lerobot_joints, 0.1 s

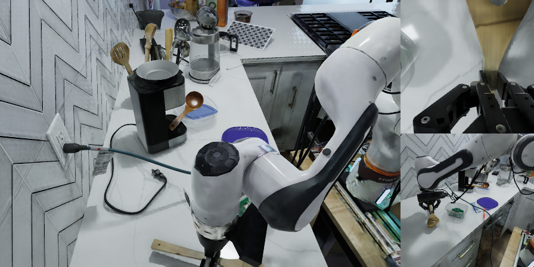R joints 14 26 5 -94 -2 121 50, 639 212 40, -2 2 -100, 51 86 0, 18. Camera 730 491 688, -15 -74 -66, -98 21 0
{"j1.pos": 14.0, "j2.pos": 25.6, "j3.pos": 4.7, "j4.pos": -94.4, "j5.pos": -1.8, "j6.pos": 120.8, "j7.pos": 49.7, "grip.pos": 21}

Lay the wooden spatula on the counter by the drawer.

{"j1.pos": 14.4, "j2.pos": 26.3, "j3.pos": 4.4, "j4.pos": -95.6, "j5.pos": -2.6, "j6.pos": 124.2, "j7.pos": 50.8, "grip.pos": 0}
